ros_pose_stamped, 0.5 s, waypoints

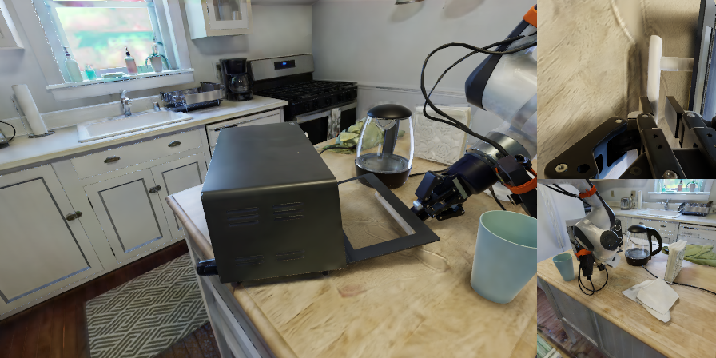R 496 -49 38, 40 66 -63, 36 52 77, 20. Camera 311 465 389, 72 -52 -45, -62 -78 -8
pose: {position: {x: 0.4962, y: -0.0485, z: 0.0382}, orientation: {x: 0.258, y: 0.866, z: 0.414, w: 0.110}}
gripper: {position: 0.0197}

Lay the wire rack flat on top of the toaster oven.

pose: {position: {x: 0.4882, y: -0.0630, z: 0.0888}, orientation: {x: 0.256, y: 0.865, z: 0.414, w: 0.124}}
gripper: {position: 0.0202}
